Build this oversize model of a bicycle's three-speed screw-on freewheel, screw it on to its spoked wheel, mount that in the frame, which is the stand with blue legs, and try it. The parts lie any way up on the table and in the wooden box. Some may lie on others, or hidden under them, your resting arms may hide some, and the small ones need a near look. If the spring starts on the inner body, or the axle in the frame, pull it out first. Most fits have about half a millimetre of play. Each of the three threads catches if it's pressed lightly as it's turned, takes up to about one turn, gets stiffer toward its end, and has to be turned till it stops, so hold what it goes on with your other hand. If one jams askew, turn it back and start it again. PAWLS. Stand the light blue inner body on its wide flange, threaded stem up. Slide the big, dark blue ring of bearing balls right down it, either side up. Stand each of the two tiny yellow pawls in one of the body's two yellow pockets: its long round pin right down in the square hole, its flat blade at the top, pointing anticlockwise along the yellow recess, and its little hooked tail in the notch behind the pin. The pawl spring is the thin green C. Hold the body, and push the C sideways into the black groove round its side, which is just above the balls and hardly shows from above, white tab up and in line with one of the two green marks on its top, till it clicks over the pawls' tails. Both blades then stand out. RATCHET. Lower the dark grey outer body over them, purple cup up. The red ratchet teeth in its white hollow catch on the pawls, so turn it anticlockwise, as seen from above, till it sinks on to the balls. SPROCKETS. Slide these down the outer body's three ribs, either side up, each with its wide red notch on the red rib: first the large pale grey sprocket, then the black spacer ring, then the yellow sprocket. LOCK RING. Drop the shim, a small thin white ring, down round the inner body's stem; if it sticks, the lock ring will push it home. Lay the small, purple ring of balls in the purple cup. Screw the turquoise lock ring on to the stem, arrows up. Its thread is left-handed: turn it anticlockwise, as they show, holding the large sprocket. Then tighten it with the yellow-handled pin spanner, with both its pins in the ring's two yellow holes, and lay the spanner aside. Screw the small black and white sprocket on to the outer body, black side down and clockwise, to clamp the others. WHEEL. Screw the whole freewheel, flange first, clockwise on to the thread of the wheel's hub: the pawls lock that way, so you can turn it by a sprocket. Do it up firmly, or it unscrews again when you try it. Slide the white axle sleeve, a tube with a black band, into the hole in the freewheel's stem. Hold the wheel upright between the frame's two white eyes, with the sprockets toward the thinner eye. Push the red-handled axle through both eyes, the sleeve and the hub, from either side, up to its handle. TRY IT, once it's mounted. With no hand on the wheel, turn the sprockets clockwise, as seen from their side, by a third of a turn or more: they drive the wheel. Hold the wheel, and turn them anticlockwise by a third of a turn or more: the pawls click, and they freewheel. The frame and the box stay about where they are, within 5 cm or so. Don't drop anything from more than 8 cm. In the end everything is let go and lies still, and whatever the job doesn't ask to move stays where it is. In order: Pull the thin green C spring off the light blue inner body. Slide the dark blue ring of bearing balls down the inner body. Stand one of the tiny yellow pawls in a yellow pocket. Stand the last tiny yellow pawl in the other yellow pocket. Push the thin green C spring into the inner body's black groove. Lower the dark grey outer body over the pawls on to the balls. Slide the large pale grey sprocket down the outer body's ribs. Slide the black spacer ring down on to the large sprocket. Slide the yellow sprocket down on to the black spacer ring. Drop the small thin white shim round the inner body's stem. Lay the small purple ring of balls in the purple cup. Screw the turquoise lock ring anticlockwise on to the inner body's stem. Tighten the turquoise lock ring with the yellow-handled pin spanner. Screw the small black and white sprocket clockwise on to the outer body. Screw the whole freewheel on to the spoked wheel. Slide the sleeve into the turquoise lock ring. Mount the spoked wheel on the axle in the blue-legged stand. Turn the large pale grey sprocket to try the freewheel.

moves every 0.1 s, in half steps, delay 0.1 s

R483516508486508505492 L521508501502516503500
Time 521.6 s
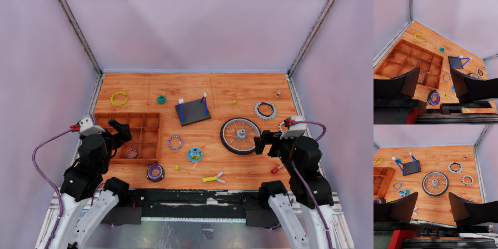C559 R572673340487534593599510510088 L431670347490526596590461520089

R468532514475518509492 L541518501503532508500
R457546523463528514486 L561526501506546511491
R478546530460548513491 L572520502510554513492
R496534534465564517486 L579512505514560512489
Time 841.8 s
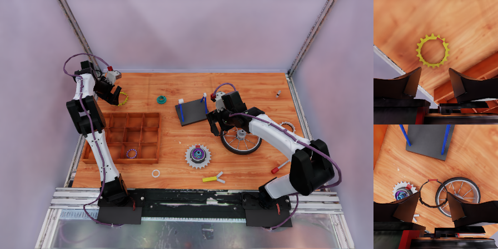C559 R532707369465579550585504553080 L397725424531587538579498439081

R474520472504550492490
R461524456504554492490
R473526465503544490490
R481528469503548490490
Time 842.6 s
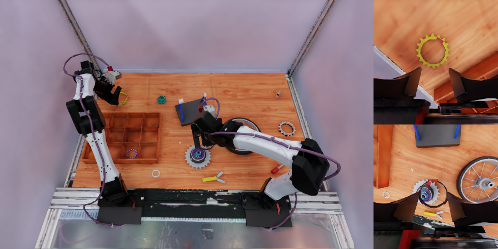C559 R516708353481580557596504527080 L397725424531587538579498439081

R489528483509546488490
R483526481510542487490
R480528480510536487490
R493526490512532486490
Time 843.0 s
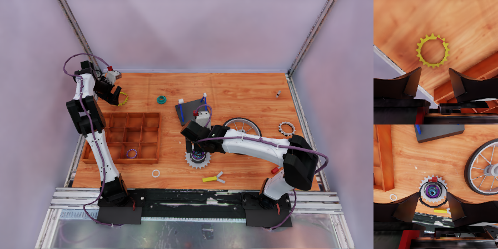C559 R510710347489581557599504514080 L397725424531587538579498439081

R504530502512528486490
R510532510512522486490
R513536513513516485490
R510536513513512485490
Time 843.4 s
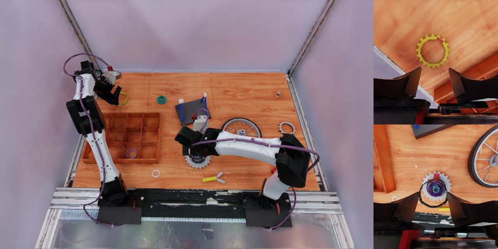C559 R508712345494582557600504505080 L397725424531587538579498439081

R510540510513510485490
R510542510513510485490
R511544511513508485490
R513540513513508485490
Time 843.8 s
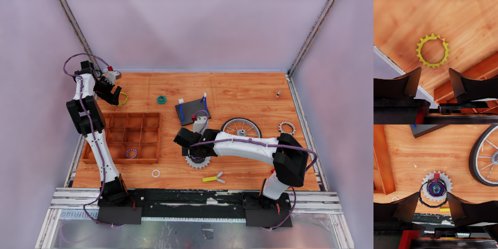C559 R508713344495582557600504503080 L397725424531587538579498439081

R513536513513508485490
R511530514515508486490
R513530513515506486490
R513530513513506485490
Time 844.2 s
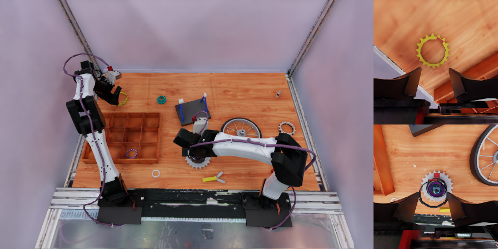C559 R508714344496582557600504502080 L397725424531587538579498439081

R514530515513506485490
R513524513513506485490
R513512513513506490490
R510498513511504494490
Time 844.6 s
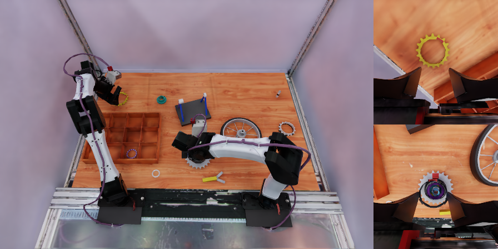C559 R509719344500581559600499501080 L397725424531587538579498439081

R507492512509504498490
R505492509
R502496503
hold
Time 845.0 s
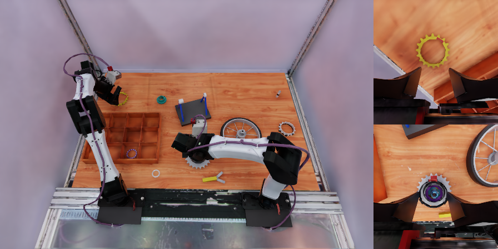C559 R510718346503578562600497499080 L397725424531587538579498439081

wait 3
R502502499500498503490
R503504498499498506490
R503508498499498506490
R499506498500498510490
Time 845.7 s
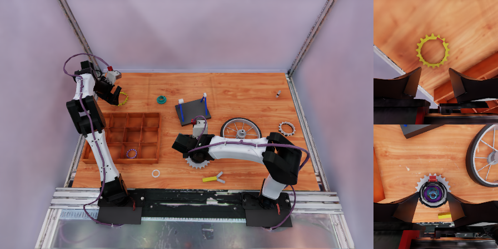C559 R511720345504578563600496499080 L397725424531587538579498439081

R494504502500498510490
R494506502500498510490
R491504502499498508490
R491500502498498507490
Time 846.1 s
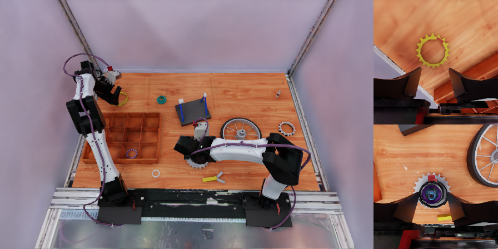C559 R511722345502578563600498499080 L397725424531587538579498439081

R491496502499498506490
R494496502
R496496501
R497496500
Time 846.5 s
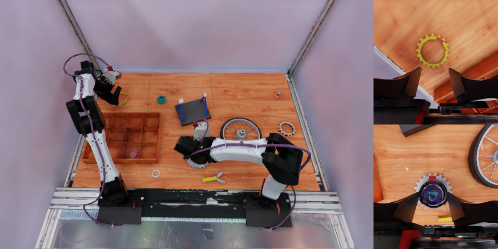C559 R510722346501577564600499499080 L397725424531587538579498439081

hold
hold
hold
hold
hold
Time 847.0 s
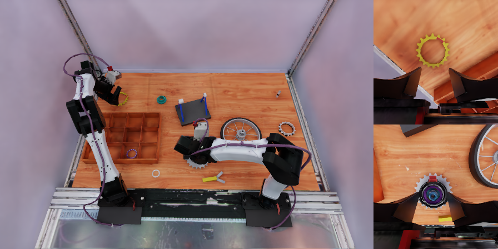C559 R510722346500577564600500499080 L397725424531587538579498439081

hold
hold
hold
hold
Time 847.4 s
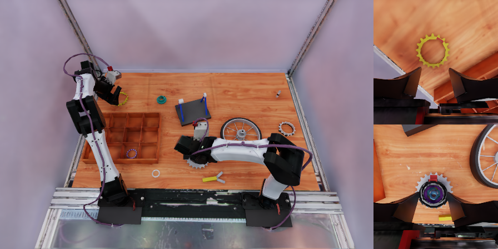C559 R510722345499578563600501500080 L397725424531587538579498439081

hold
R501504502
R501506502499500498490
R501506502
R500506503
R500510503
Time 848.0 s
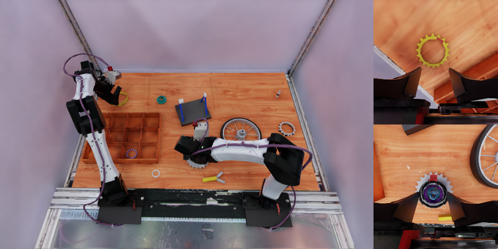C559 R510722345499578563600501501080 L397725424531587538579498439081

R501514502
R501518502
R501522502
R500524503
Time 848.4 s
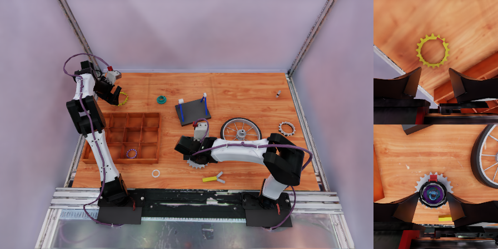C559 R510723345499578563600501501080 L397725424531587538579498439081

R501528502
R503528500
R500500500500500500490
hold
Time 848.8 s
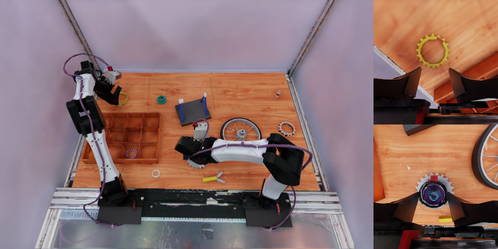C559 R510723345498577563600502501080 L397725424531587538579498439081

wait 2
R500492500
R500484500
R500486500
R502488499500500497490
R499494498499502496490
R499500498500502493490
hold
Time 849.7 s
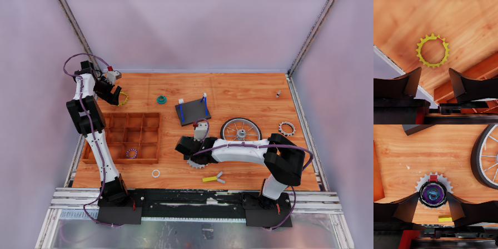C559 R510723345498578563600501501080 L397725424531587538579498439081

R497498502
hold
hold
R497502502
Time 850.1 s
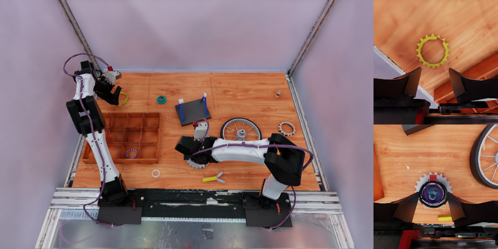C559 R510722345499578563600501501080 L397725424531587538579498439081

R497502502
R497502502
hold
hold
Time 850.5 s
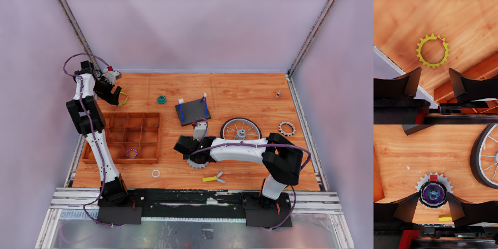C559 R510722345500578562600500500080 L397725424531587538579498439081

hold
hold
hold
hold
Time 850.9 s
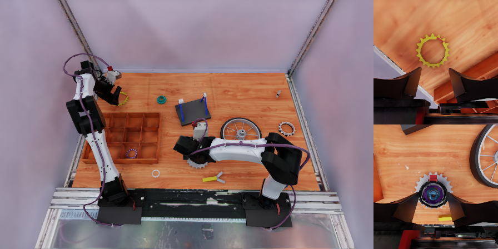C559 R510723345501578563600499500080 L397725424531587538579498439081

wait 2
R498502501
R498504501
R498506501
R498506501
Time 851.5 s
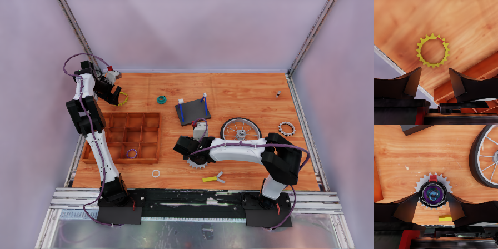C559 R510723345501578563600498500080 L397725424531587538579498439081

R498510501
R498516501
R498520501
R500524500
R500522500
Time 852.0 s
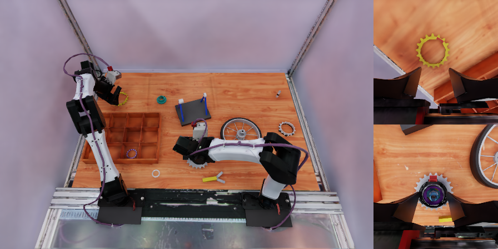C559 R510723345502577563600498500080 L397725424531587538579498439081

R502518499
R502514499
R502512499
R502512499
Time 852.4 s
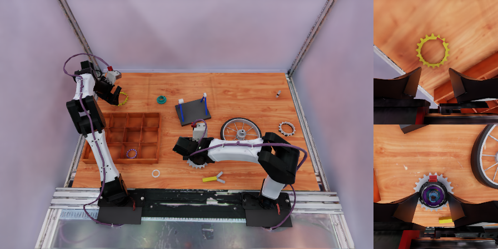C559 R510725346502577563600498500080 L397725424531587538579498439081

R502512499
R500508500
R500504500
hold
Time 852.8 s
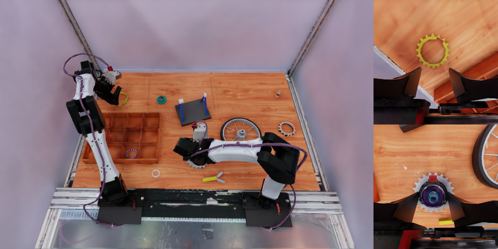C559 R510726345501577564600499500080 L397725424531587538579498439081

hold
L499504506
L499508508498498501500
L497510512
L497518510
L498530504
L500538497494498499500
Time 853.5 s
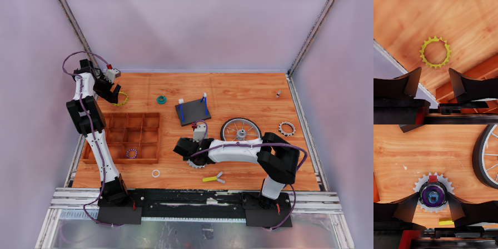C559 R510726346501577564600499500080 L397723426530587540579501439081

L500544497494498499500
L500548497494498499500
L499544498494498499500
L498542501
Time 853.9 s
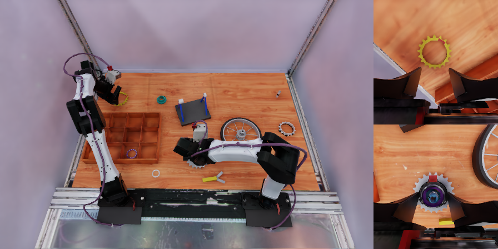C559 R510726346501577564600499500080 L397725425530587539579500439081

L498544501
L500546500
L499544498494498499500
L499540498
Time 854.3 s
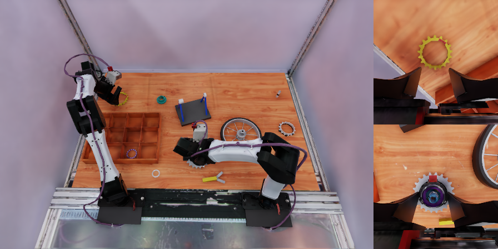C559 R510726346501577564600499500080 L397727426530587539579500439081

L499536498
L500534497
L502534499
L500530497494498499500
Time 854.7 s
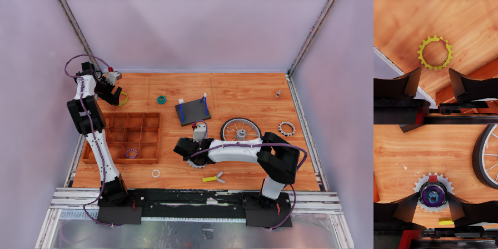C559 R510726346501577564600499500080 L397728426530587539579500439081

L500522497
L499508498
hold
L497496500
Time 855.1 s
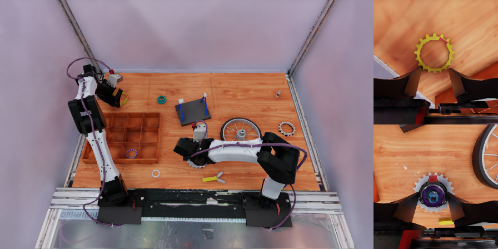C559 R510726346501577564600499500080 L397732425530588537580498440081

L499496498
L500496500
L500496500
L500496500500500500460
L499496498500500500460
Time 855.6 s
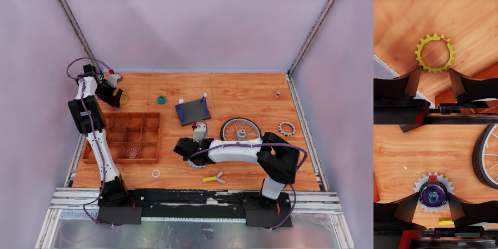C559 R510726346501577564600499500080 L396732425530588538580498440076

L500496500500500500460
L502496499500500500460
L502496499500500500460
L502496499500500500460
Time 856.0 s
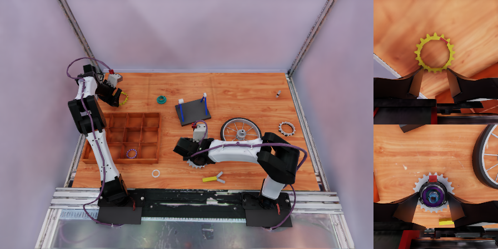C559 R510726346501577564600499500080 L396732425530588538580498440068

L500496500
L500496500
L500496500
L500496500
L500496500
L500496500
hold
L500496500
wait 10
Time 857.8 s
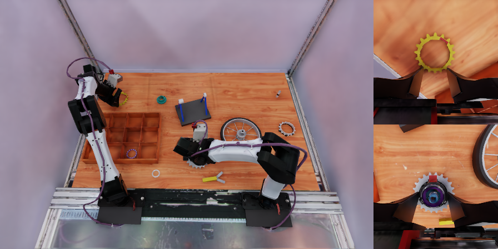C559 R510726346501577563600499500080 L397732425530588537580498440068

hold
hold
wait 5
R500500500500500500514
R500500500500500500509
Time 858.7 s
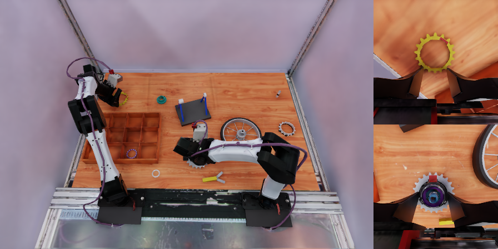C559 R510726346501577563600499500080 L396732425530588537580498440068

R500500500500500500508
R500496503
R499496506
R499496506
